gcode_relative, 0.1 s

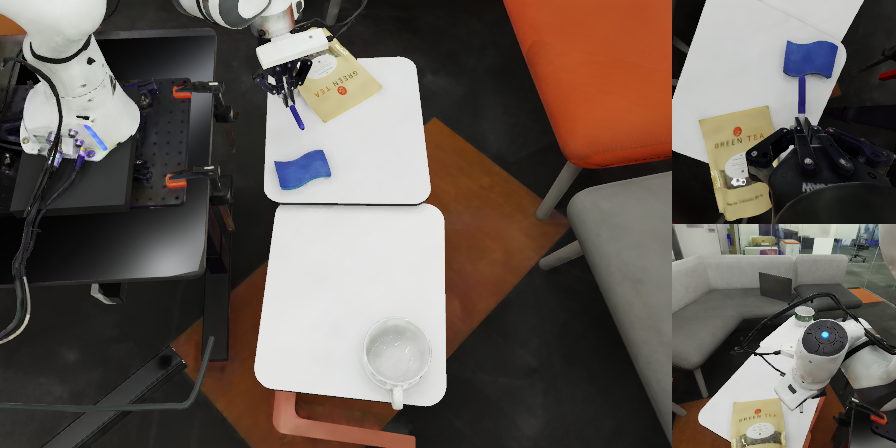R 356 103 87, 10 -29 -95, -94 -34 0, 10. Camera 400 -722 1098, 3 45 -89, 100 -7 0

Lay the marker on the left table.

G91 G1 X-1.0 Y1.7 Z-8.2 A0.0 B0.0 C0.0 S0.0
